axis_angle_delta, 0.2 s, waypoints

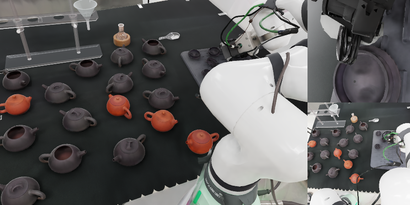R 639 -423 36, 77 9 -64, 12 -99 1, 54, tips -13 -77 261, -14 1 267, -38 -48 187, -55 -49 184, -73 -50 175. Camera -247 307 724, 66 -27 -70, -35 -94 4

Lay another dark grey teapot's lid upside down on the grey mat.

position: 0.6 -1.7 0.5; rotation: 0.36 -0.71 -0.60 3.2; gripper: 3.4; thumb: 0.0 0.0 0.0
